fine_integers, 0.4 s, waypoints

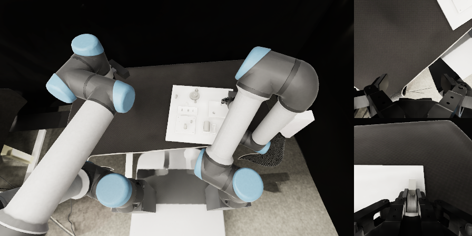R 512 -321 32, 76 -11 -64, -14 -99 0, 11. L 331 257 312, -2 3 -100, -67 -74 -1, 85. Camera -96 3 949, 47 0 -88, -4 -100 -2
51208,-32106,3164,27878,-1955,13003,1142,33066,25733,31188,-29133,11195,466,8493

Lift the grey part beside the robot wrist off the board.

51298,-32098,5181,27886,-1967,12992,4,33064,25734,31183,-29133,11195,468,8490
